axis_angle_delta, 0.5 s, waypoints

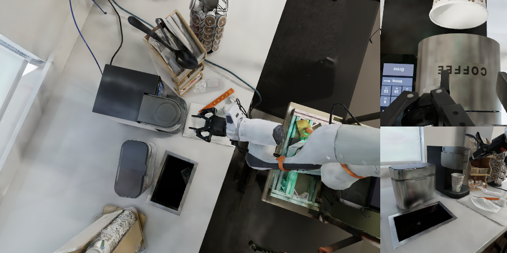R 601 54 269, 84 8 -54, -10 99 -1, 47. Camera 579 167 1163, 3 -10 -99, -95 -32 0

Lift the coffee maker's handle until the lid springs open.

position: 3.6 0.0 4.8; rotation: 0.76 -0.59 -0.26 0.7; gripper: 0.0
